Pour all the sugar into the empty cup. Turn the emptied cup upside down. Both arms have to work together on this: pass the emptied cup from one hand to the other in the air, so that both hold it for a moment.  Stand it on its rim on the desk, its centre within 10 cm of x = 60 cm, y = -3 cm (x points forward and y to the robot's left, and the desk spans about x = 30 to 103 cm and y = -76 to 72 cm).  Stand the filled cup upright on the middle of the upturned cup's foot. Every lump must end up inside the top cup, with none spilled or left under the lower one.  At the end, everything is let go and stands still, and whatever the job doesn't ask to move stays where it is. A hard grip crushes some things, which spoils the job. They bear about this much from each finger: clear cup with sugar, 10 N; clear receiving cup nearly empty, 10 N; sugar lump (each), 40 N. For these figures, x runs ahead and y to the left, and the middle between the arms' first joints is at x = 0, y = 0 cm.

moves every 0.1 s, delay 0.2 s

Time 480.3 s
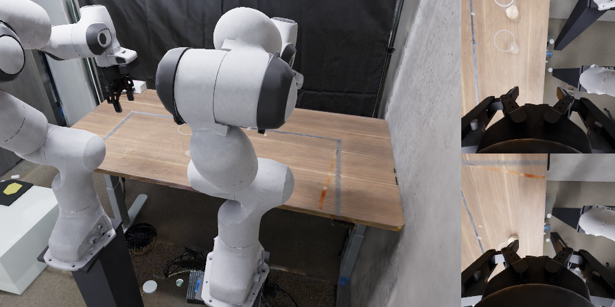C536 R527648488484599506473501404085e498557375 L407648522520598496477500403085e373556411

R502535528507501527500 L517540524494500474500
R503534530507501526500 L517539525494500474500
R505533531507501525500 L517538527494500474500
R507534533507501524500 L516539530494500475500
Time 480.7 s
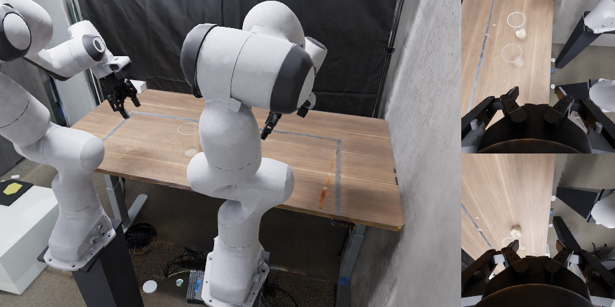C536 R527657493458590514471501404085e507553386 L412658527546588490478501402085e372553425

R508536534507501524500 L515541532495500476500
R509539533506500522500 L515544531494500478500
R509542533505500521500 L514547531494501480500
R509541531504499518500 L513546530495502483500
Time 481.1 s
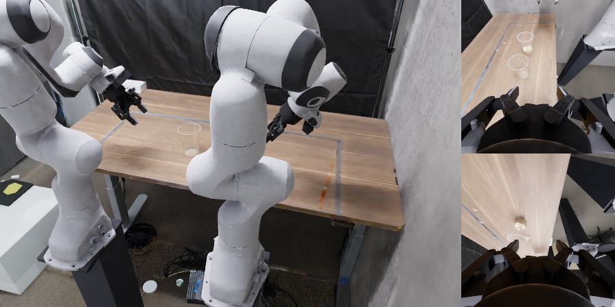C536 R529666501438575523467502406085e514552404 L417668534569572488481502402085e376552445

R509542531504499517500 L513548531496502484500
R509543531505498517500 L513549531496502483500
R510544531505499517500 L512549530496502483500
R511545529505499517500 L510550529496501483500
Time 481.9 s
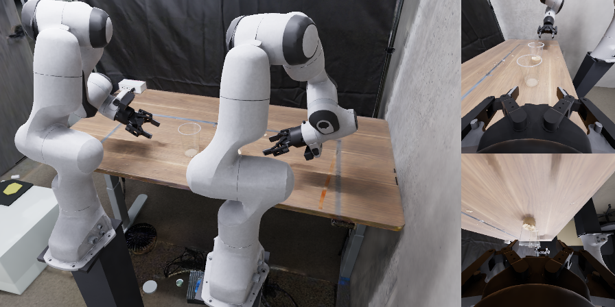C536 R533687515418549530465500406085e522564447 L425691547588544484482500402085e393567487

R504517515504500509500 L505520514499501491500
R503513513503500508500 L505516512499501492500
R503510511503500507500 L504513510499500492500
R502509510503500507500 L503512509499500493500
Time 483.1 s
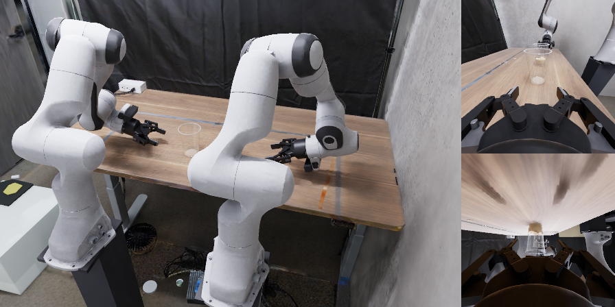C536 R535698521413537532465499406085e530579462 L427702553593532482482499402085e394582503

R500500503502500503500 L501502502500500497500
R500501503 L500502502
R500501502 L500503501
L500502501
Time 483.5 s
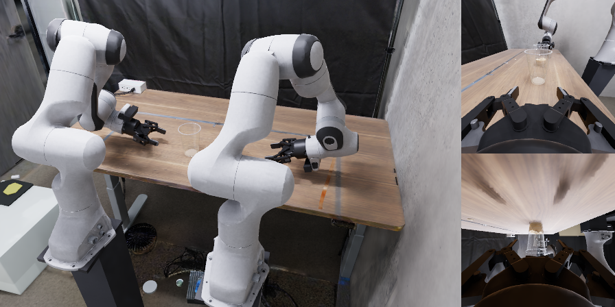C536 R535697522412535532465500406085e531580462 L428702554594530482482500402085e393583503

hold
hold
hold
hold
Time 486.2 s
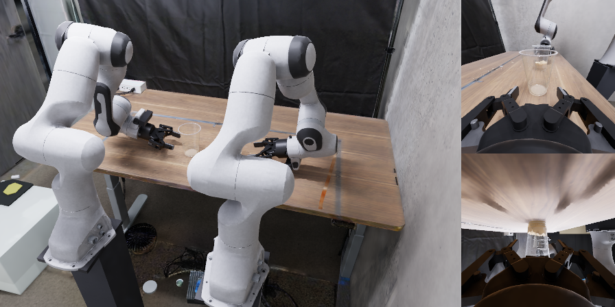C536 R517702530411532532466500406085e526581466 L445705551595527481481500402085e399585504

R482510508499502497500 L517508496501499503500
R482510507499502497500 L517507496501499503500
R483509506499502497500 L516507496501499503500
R484508506499501498500 L516507496501499503500
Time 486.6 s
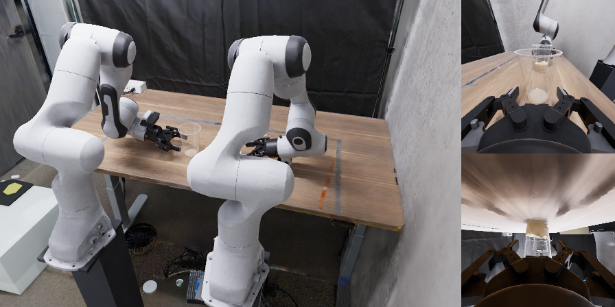C536 R509703533411532532466500406085e523581467 L452707550595527482481500402085e401585503

R487507504 L513507496501499503500
R489507504499501497500 L511506497501499503500
R491508504499502497500 L510506497501499503500
R491508504499502497500 L509506498501499503500
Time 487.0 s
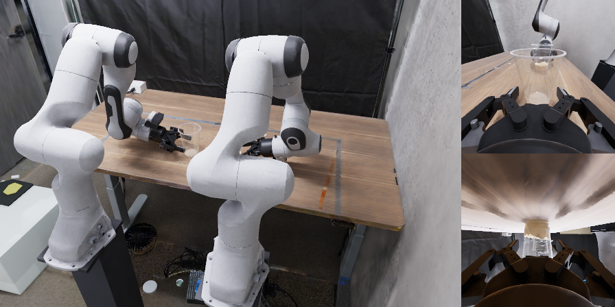C536 R505704535411531532467500406085e522581467 L457707549595527481481500402085e403585503

R490508504499502497500 L509506497501499503500
R490508504499501497500 L510506497501499503500
R489507504499501497500 L510506497500499503500
R492507503499501497500 L508506498500499503500
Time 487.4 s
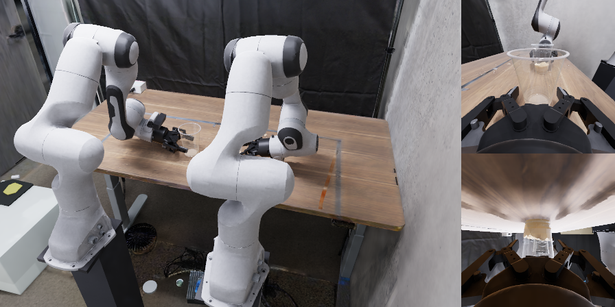C536 R502704536411531532466500406085e521581468 L459707548595527482481500402085e404585502

R495507502499501497500 L505506498500499503500
R498506501499502497500 L502506499500498503500
R499506500499502497500 L501506499500498503500
R499506500499502497500 L501506499500498503500
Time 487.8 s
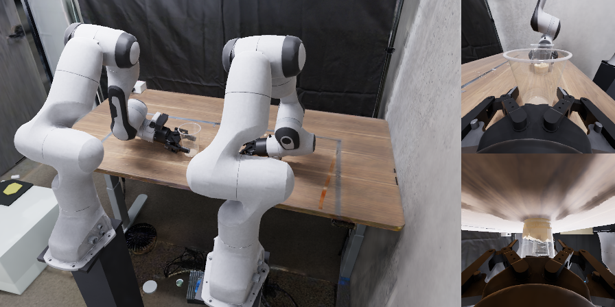C536 R501705536411532532466500406085e520581468 L461707548595527481481500402085e404585502

R499506500499501497500 L501505499501499503500
R499504500 L501504499
R499502500 L501502499
hold
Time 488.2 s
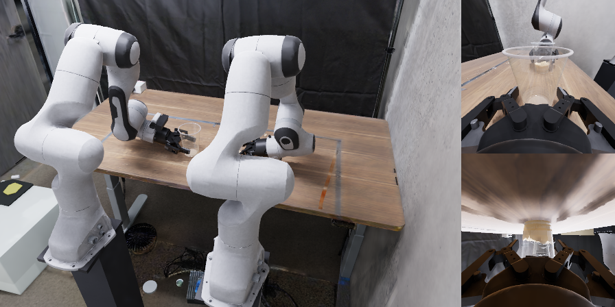C536 R501706536412533533465500406085e520581468 L461709548594528482482500402085e405585502

hold
hold
hold
hold
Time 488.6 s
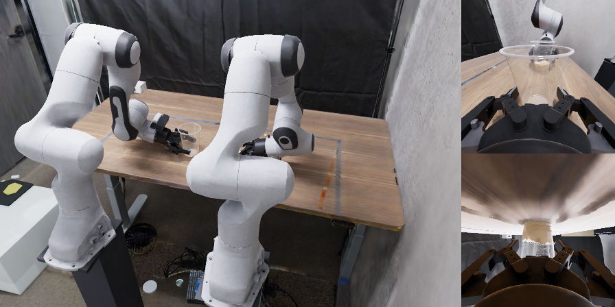C536 R500706536412534533465500406085e519581468 L461709548594529483482500402085e405584502

hold
R500500500500500501492 L499500500500500500489
R500500500500500501492 L499500500500500500489
R500499500500500501495 L499500500500500500492
hold
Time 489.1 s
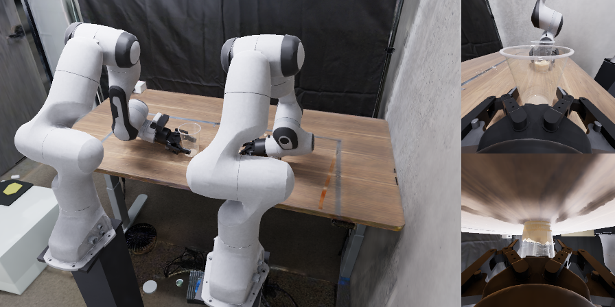C536 R500706536412534533465500406077e519581468 L461709548594529483482500402074e405584502

R500488500
R500477500
R500466502
R500458503
R498456512505500498500
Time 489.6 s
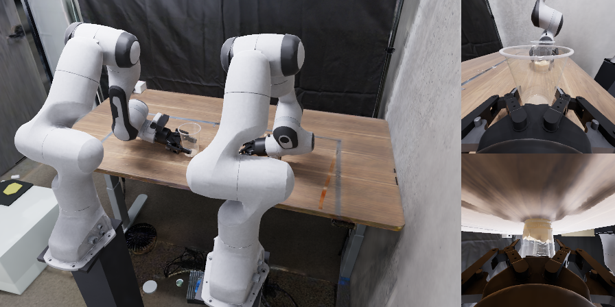C536 R500703537412534534465501406077e519579466 L461709548594529483482500402075e405584502

R496458520509499496500
R496466521510499495500
R493470527512499494500
R492472532515499493500
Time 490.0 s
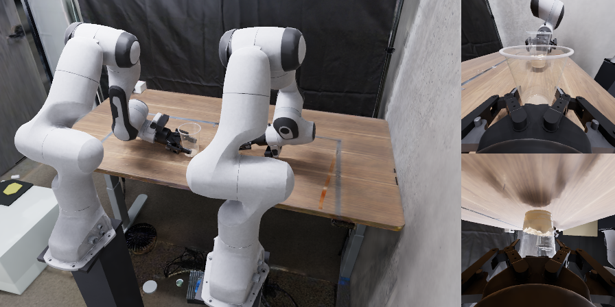C536 R500691542413533536464508407077e518573461 L461709548594529483482500402075e405584502

R492472536516499493500
R488472540518499492500
R485472542519499492500
R485476537518499493500
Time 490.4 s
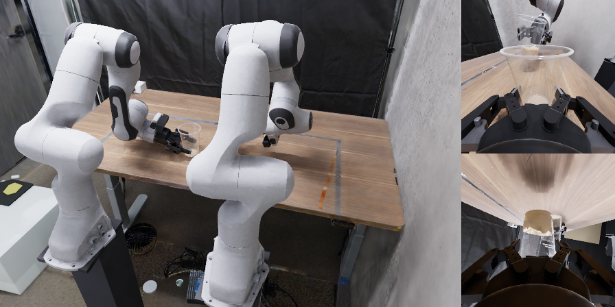C536 R498683551415533541465523409077e515570458 L461709548594529483482500402075e405584502

R480479535520499492500
R476481534522499491500
R470484533524499490500
R464486531525499490500
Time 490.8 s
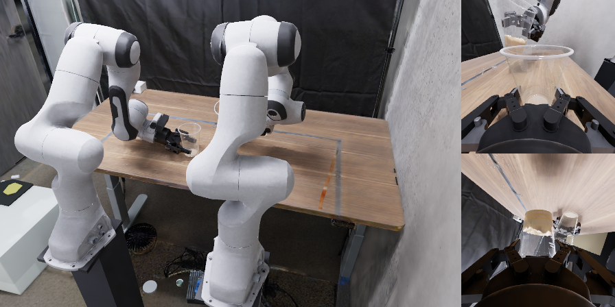C536 R493677561417530547467542415077e513569457 L461709548594529483482500402075e405584502

R459489528526499490500
R459492524525499490500
R469495518519499492500
R474497515516500493500
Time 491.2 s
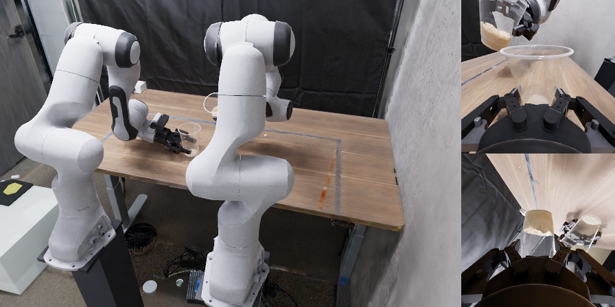C536 R481673569419525554472564428077e509569458 L461709548594529483482500402075e405584502

R480499514514500494500
R482499514514500494500
R483501513512500495500
R485501512510500496500
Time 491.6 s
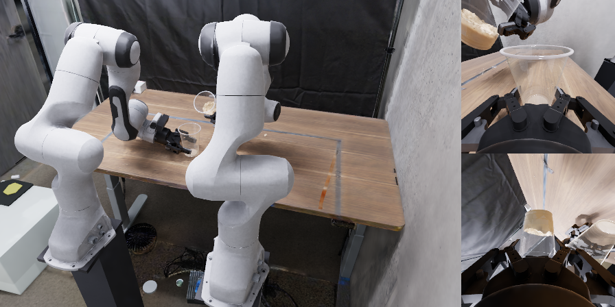C536 R473672571421522557476575438077e506569458 L461709548594529483482500402075e405584502

R487502511508500496500
R489501511507499497500
R490501512507499497500
R490501512507500497500
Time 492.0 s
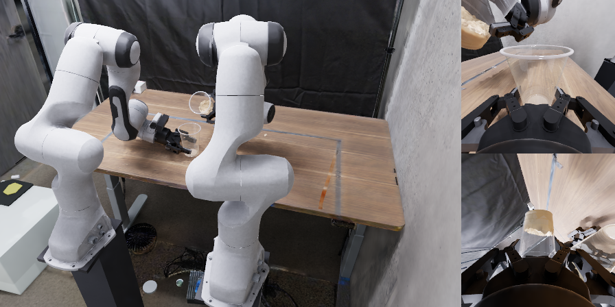C536 R469672572422520559478580444077e505570459 L461709548594529483482500402075e405584502

R489501513507500497500
R491501512506500498500
R493501512504499498500
R496501511503499498500
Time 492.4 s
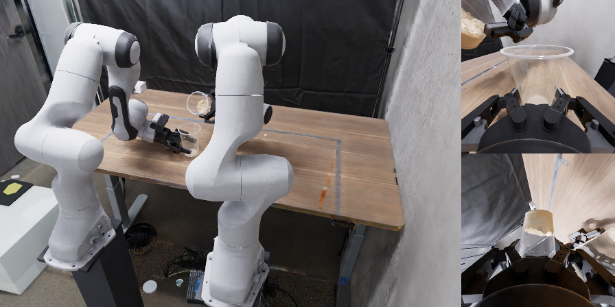C536 R467672573422519560480583448077e504570459 L461709548594529483482500402075e405584502

R498501511503500499500
R498501511503500499500
R498501510
R498501509
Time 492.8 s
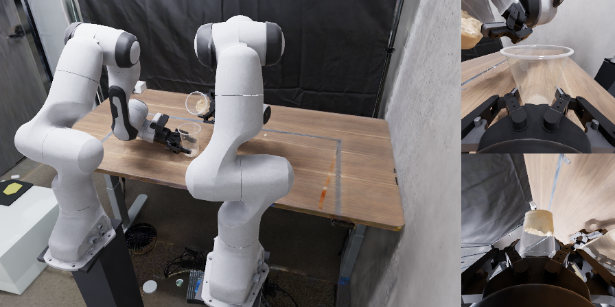C536 R467672573422518560480584449077e504570459 L461709548594529483482500402075e405584502

R498501507
R498501504
hold
hold
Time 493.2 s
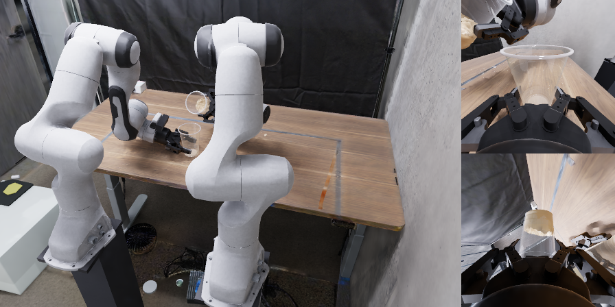C536 R466672576422518560481585451077e504571460 L461709548594529483482500402075e405584502

hold
R501498498
R501498498
R501498498
R501498498
R501498498
R501498498
R501498498
R501498498
R501498498
R501499498
R501499498
R501499498
R501500498
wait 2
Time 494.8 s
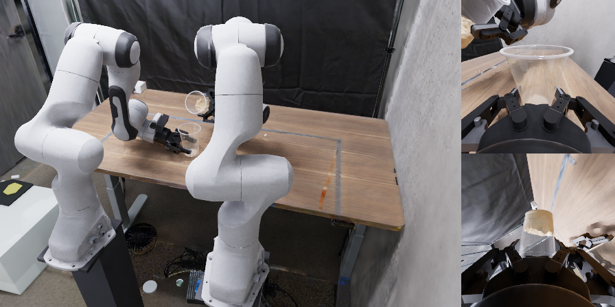C536 R466672576422517560481585451077e504572461 L461709548594530483482500402075e405584502

hold
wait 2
R500499499504500498500
R498498497508500497500
R496497494515500494500
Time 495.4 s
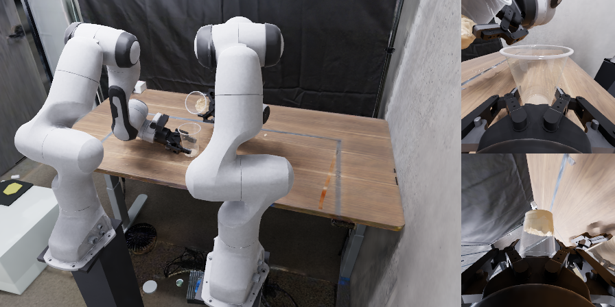C536 R466672575422518560481585451077e504571460 L461709548594530483482500402075e405584502

R494496490521499493500
R491495487524498492500
R489494486526498492500
R490494487524498493500
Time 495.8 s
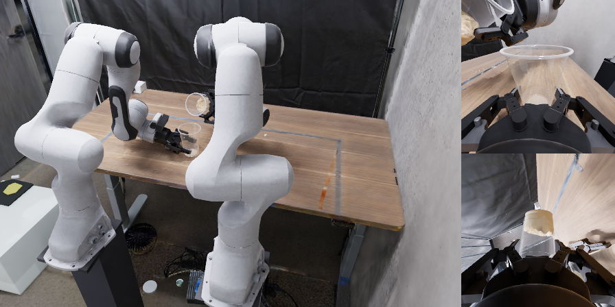C536 R466672574424514563488593466077e504571460 L461709548594530483482500402075e405584502

R491493488522499495500
R491493490519499496500
R492493491517499496500
R493493492515499497500
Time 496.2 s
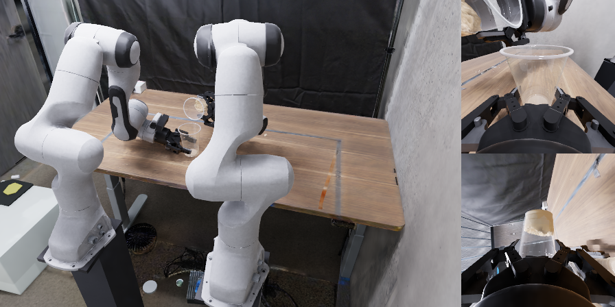C536 R465671571424506565496599486077e504571460 L461709548594530483482500402075e405584502

R493493492515499497500
R493493492514499497500
R494493492514499497500
R494493493513499498500
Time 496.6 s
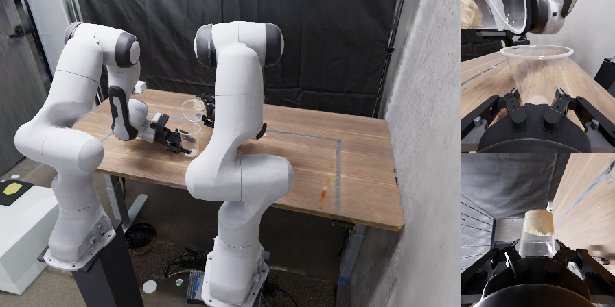C536 R464671569424502565502600499077e504571460 L461709548594529483482500402075e405584502

R495492493513499498500
R495492494513499498500
R496493494513499498500
R496493494512499498500
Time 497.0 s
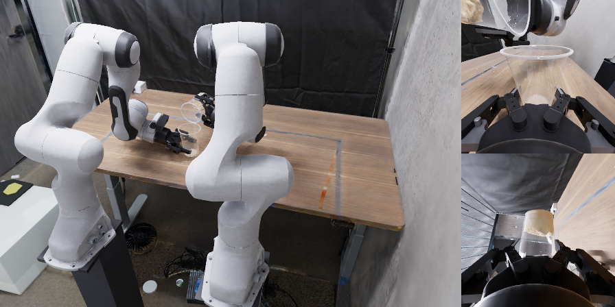C536 R462669567424498565506599510077e504571460 L461709548594529483482500402075e405584502

R497493494512499498500
R497493494512499498500
R497493494513499498500
R497493493515499498500
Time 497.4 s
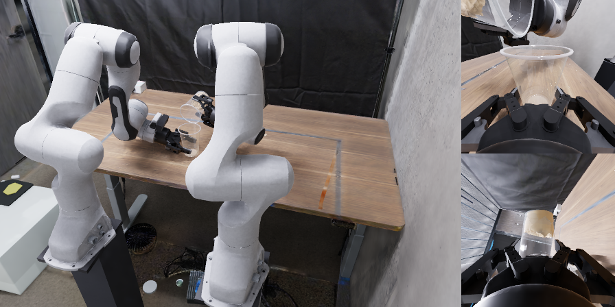C536 R462668566424494564510597521077e504571460 L461709548594529483482500402075e405584502

R497493491517499497500
R496494491517499497500
R496495490517499496500
R496496491517499497500
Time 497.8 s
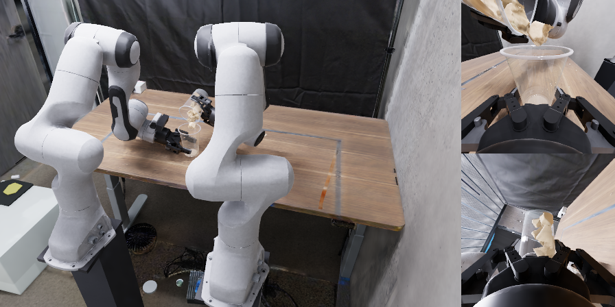C536 R461666564423489563515593534077e504571460 L461709548594529483482500402075e405584502

R496497491517499496500
R496498490516498496500
R497501493511498498500
R497504494507498499500
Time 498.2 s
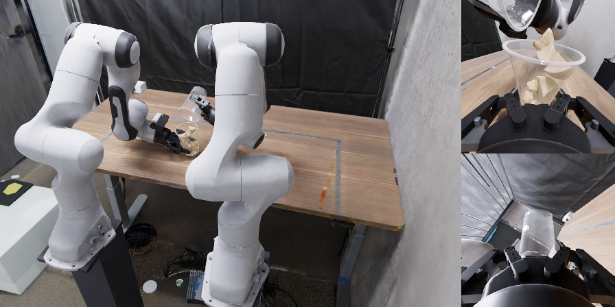C536 R460663562423484561519586547077e504571460 L461709548594529483482500402075e405584502

R497506496504497500500
R497506496503497501500
R497506497502497501500
R497507497501497502500
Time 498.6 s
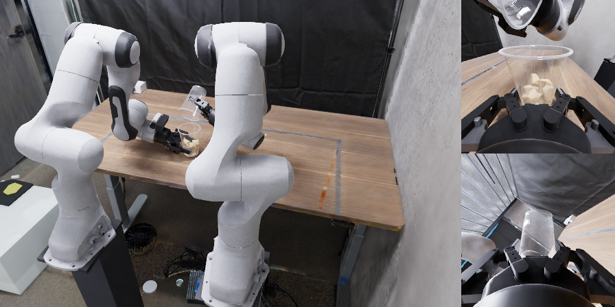C536 R460662561423482561522582552077e504571460 L461709548594529483482500402075e405584502

R498507497501497501500
R498506498
R498503500
R498500503
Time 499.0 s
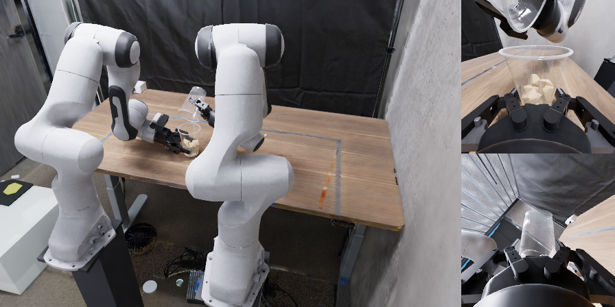C536 R460664560422480560520582553077e504572461 L461709548594529483482500402075e405584502

R499498503
R499498502
hold
hold
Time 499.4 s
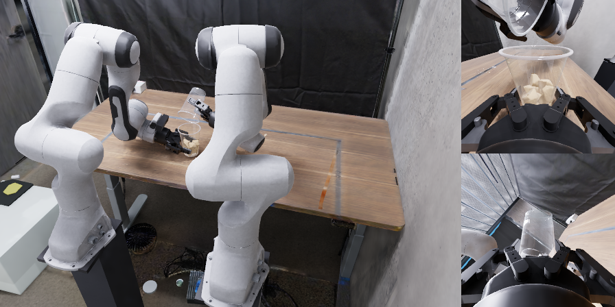C536 R460664560421480558519582555077e504573462 L461709548594529483482500402075e405584502

hold
hold
R503497500 L500500501500500500510
R506493499 L500500501500500500510
R512487498 L500500501500500500508
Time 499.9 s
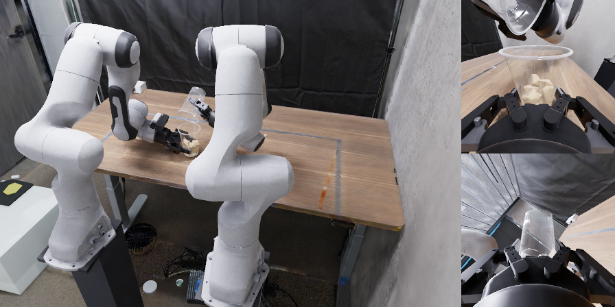C536 R460664560421480558519581555077e505573462 L461709548594529483482500402077e405584502

R517482496 L499500501
R518482491496502502500 L487499503
R518485486494504504500 L475498505
R516492479491505505500 L463493507
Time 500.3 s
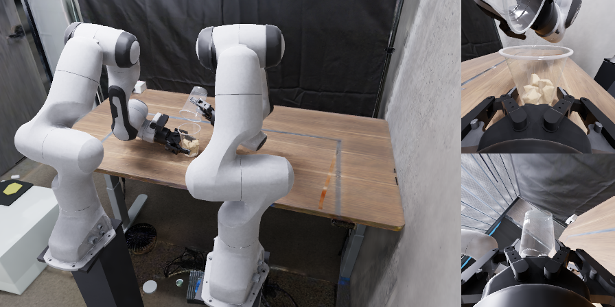C536 R462663560421480558520581555077e505572462 L461709548594529483482500402085e404584502

R514498474489506506500 L454489508499500501500
R513501474489507506500 L457478508498498505500
R513501477489508505500 L463468506496497509500
R513500480490509505500 L471461503494496511500
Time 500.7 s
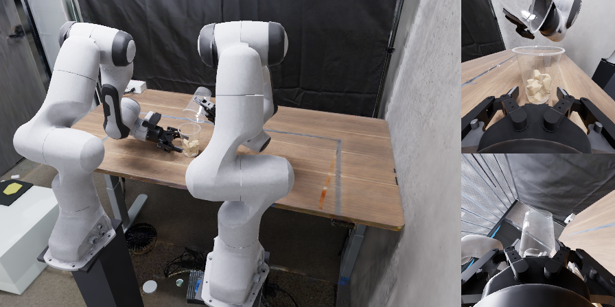C536 R466663555423482561517586547077e506570458 L449707551594530484484500401085e400582501

R512500482490509505500 L480454499493495514500
R512501482490509505500 L484453497493493516500
R512502482490508504500 L487453495493493518500
R513503480489509505500 L495456492491491521500
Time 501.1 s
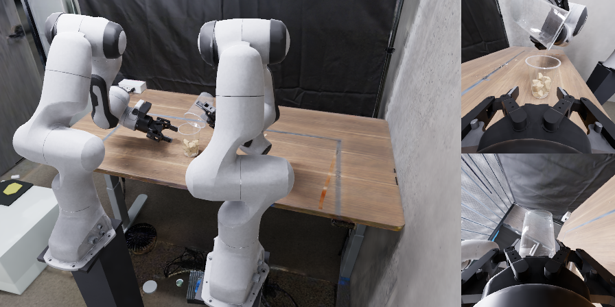C536 R468665550426483566515591540077e507567456 L441695554592537486488494401085e396573493

R514505478488510505500 L502459491490489523500
R515506477487510505500 L511462490489488525500
R514506475487510505500 L517463489489487525500
R513505477487510505500 L520464488489487526500
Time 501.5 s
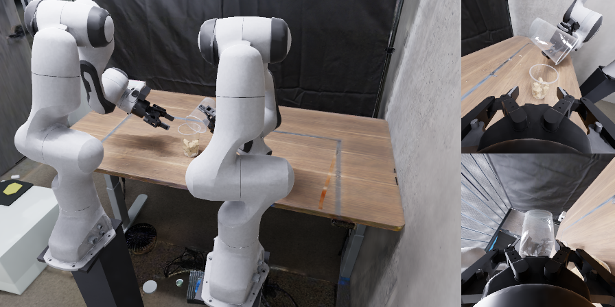C536 R471668545431486571513594531077e507566453 L440682554584554490498484401085e394562478

R513503479488509505500 L522465489489487525500
R511502482490508504500 L523466490489486525500
R509500485492507503500 L523467492490486525500
R507499490494506502500 L523471493490485525500
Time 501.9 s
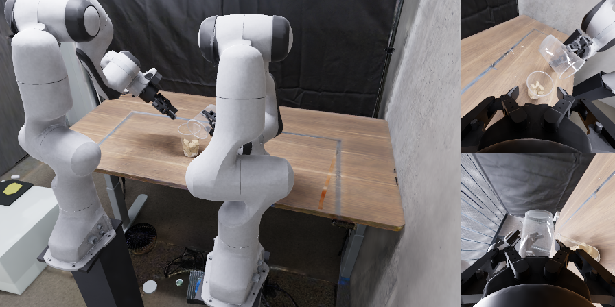C536 R473671539435490575510597522077e507564451 L446672552571570490511475404085e392555465

R505497493495505501500 L524473495491485525500
R504497496496505501500 L526476499491485525500
R504496498497504500500 L528479502491485524500
R504497498497504500500 L529483503491486524482
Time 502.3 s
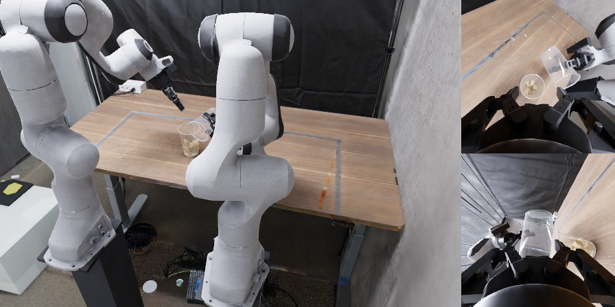C536 R474671537436492577509598518077e507563449 L453662548550586489531470410085e390553456

R504497498497504500500 L529487502490486524482
R503496498498504500500 L529491503489486525485
R502496498 L530495505489486525494
R501498498 L532500507489487525500
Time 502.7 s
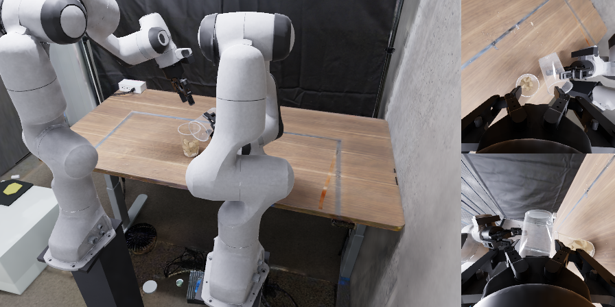C536 R475671537438493578509598516077e507562448 L460656547533594487547472416070e392553455

L533503508489487526500
L534506508489487526500
R500502501 L535508509489487526500
R499502502 L536508509490487526500
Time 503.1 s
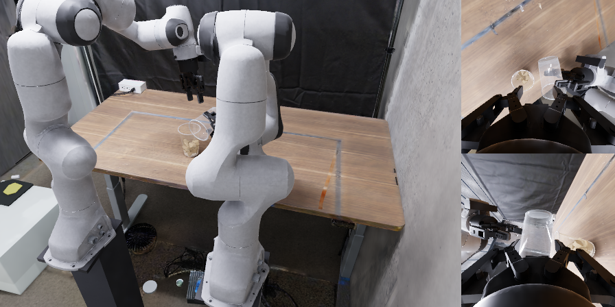C536 R475670536440494579509598515077e507561445 L467654545513597479562476426067e399555461

R499502502 L534508510491488525500
R499502502 L529507510494491520500
R499502502 L526507511495492518500
R499502502 L522506509496493516500
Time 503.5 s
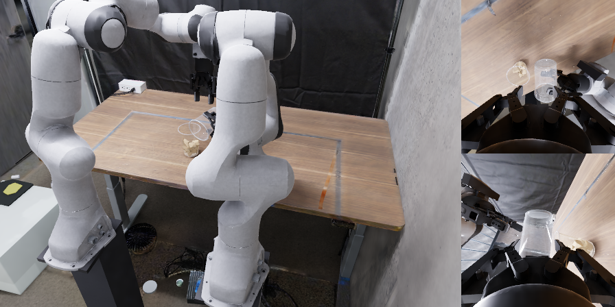C536 R475670536440494580509598515077e507561445 L475655545492594467576485437067e412563472

R499502502 L520504508496494514500
R500502502 L520504508497495513500
R500502502 L518504507498496511500
R500502502 L517504506499496510500
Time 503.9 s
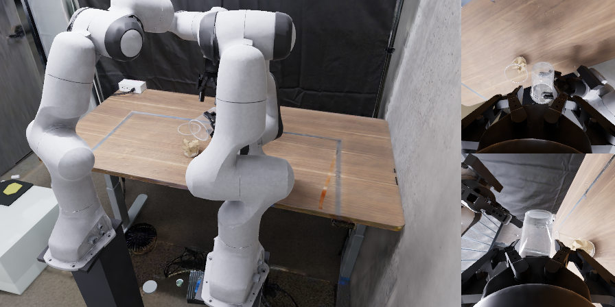C536 R475670536440494580509598515077e507561445 L479655545483591461581491442067e419570478

L517504505499496510500
L517504504499496511500
L515504504499498509500
L513505505500499506500
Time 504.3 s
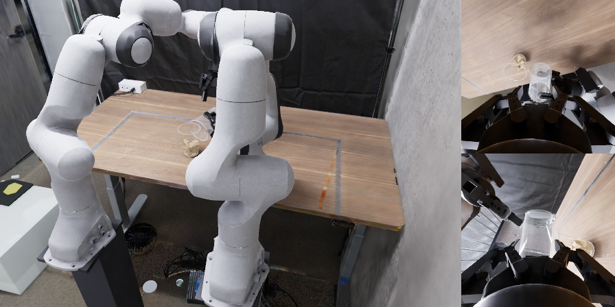C536 R475671536440494580509598515077e507561446 L482655545478588458584495446067e424575482

L510505505501500504500
R499499499 L508504504502499504500
R499499499 L507503502502499503500
R499499499 L506502502502500503500
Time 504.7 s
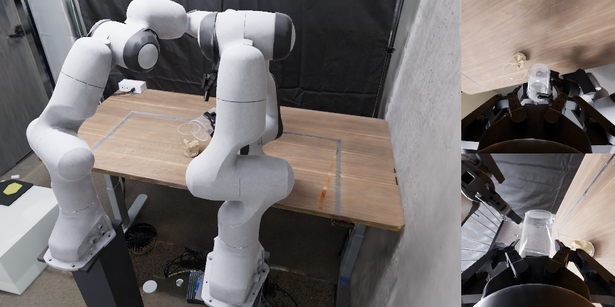C536 R475671537440494580509599514077e507561446 L483656546476587457584496446067e426579484

R499499499 L505503501501500503500
R499499499 L504503501
R499499499 L502502501
R499499499 L500501502
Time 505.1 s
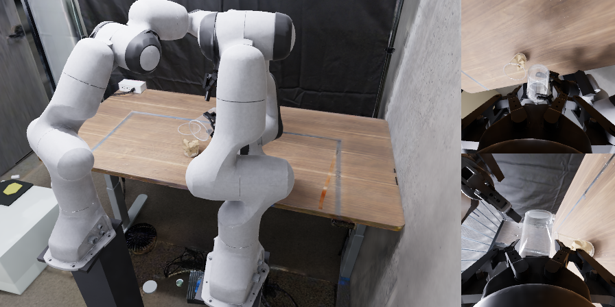C536 R475671537440494580509599514077e507561446 L485656546474587457584499446067e427580484

R499499499 L499500501
R499499499 L498499501
R499499499 L499498500
L499499499
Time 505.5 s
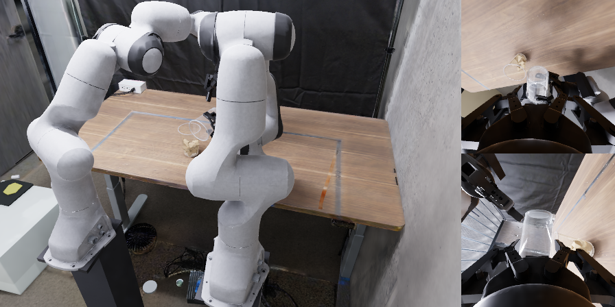C536 R475671537440494580509599514077e507561446 L485657547473586458585500447067e429582485

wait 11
L495506493500501499500
L491512488500502499500
L492512488
L492514489502503499500
